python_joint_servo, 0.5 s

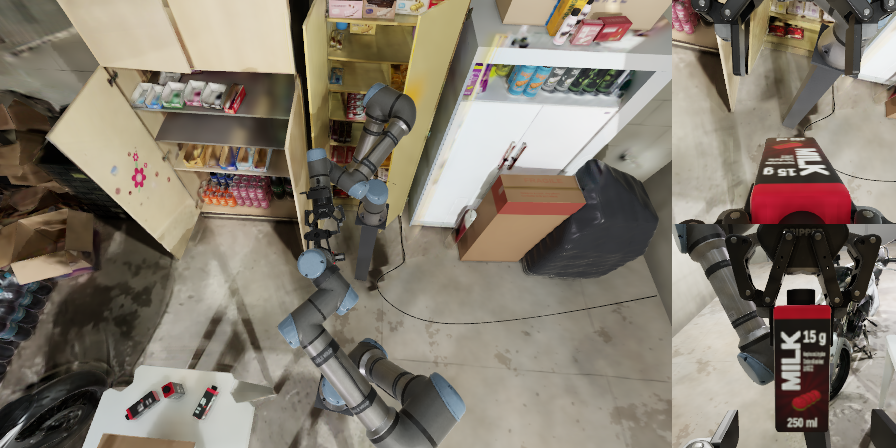R joints -26 -64 -129 -21 132 -15, 144 -35 632, -32 85 -42, 95 28 -16, 88. L joints -125 -59 -104 -92 68 32, 121 55 638, -2 -46 -89, -95 -28 17, 51. Camera -11 518 1725, 11 -48 -87, -98 -22 0
right.servo_j([-0.460, -1.125, -2.252, -0.369, 2.299, -0.260])
right.gripper.move(0.088)
left.servo_j([-2.190, -1.024, -1.816, -1.605, 1.179, 0.567])
left.gripper.move(0.051)

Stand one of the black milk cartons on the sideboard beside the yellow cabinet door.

right.servo_j([-0.329, -1.235, -2.257, -0.204, 2.189, -0.169])
right.gripper.move(0.080)
left.servo_j([-2.189, -1.024, -1.815, -1.606, 1.179, 0.567])
left.gripper.move(0.011)
